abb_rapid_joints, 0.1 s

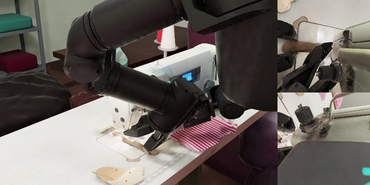R joints 3 -22 39 -90 -11 -4 7, 409 35 39, 68 67 -29, 71 -71 0, 30. L joints 113 158 48 -116 110 -41 78, 305 37 11, 51 3 -86, 7 -100 0, 26. Camera -257 693 570, 63 -67 -39, -73 -68 0
T_ROB_R: MoveAbsJ [2.8,-22.1,39.2,-89.9,-10.7,-4.1,7.2], vmax, fine, tool0;
T_ROB_R: g_MoveTo 29.8;
T_ROB_L: MoveAbsJ [113.0,157.6,47.8,-116.2,109.6,-41.0,78.2], vmax, fine, tool0;
T_ROB_L: g_MoveTo 26.1;

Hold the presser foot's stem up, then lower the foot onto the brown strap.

T_ROB_R: MoveAbsJ [3.3,-22.7,39.2,-90.2,-10.9,-4.6,7.1], vmax, fine, tool0;
T_ROB_R: g_MoveTo 30.3;
T_ROB_L: g_MoveTo 41.4;
